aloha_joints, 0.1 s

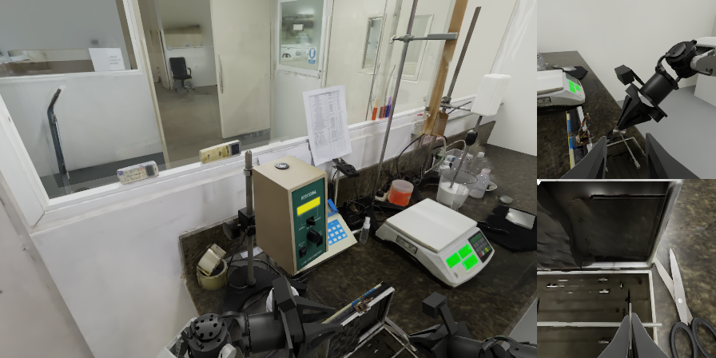R joints 13 -61 10 126 -56 -41 -5, 481 -250 120, 64 39 -67, 53 -85 0, 2. L joints 5 27 -24 -120 28 21 45, 437 -50 255, 17 -99 1, -99 -17 0, 30. Torso joints -192. Base. Camera 150 59 690, 88 0 -48, 0 -100 0
[0.084, 0.469, -0.421, -2.102, 0.496, 0.358, 0.779, 0.34, 0.222, -1.058, 0.166, 2.203, -0.976, -0.723, -0.086, 0.02, -0.192, 0.000, 0.000, 0.000]

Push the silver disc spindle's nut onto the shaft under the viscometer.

[0.084, 0.469, -0.421, -2.102, 0.496, 0.358, 0.779, 0.34, 0.319, -1.105, 0.042, 2.254, -1.115, -0.712, -0.087, 0.00, -0.192, 0.000, 0.000, 0.000]
